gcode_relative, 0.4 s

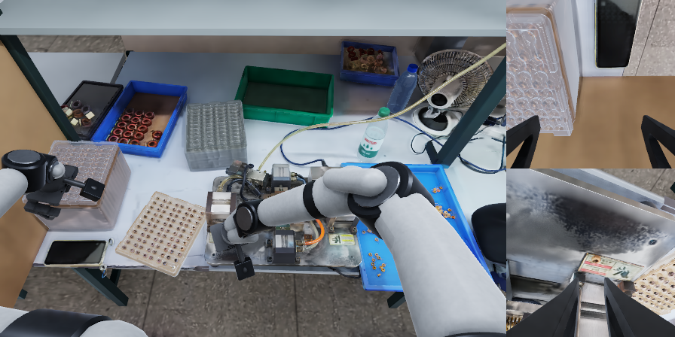R 404 92 91, 32 11 -94, -34 94 -1, 21. L 437 520 211, 2 34 -94, -100 1 -1, 85. Camera 19 29 877, 62 1 -78, 1 -100 0

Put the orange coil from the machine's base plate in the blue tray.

T1 G91 G1 X-0.1 Y3.4 Z-8.8 A0.1 B0.2 C0.0 S21.6
T2 G91 G1 X-0.1 Y-0.1 Z-0.1 A0.1 B0.0 C0.0 S86.5
